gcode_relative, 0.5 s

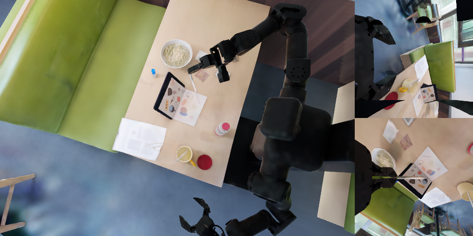R 464 -234 260, 55 15 -82, 59 63 51, 5. L 272 450 140, 76 -30 -57, -38 -92 -2, 108. Camera 382 257 1290, 7 -21 -98, -95 -31 0

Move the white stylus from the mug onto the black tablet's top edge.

T1 G91 G1 X-0.1 Y0.5 Z-0.1 A0.0 B0.0 C0.0 S0.0
T2 G91 G1 X64.0 Y-51.3 Z28.4 A19.4 B-1.5 C-19.7 S107.8
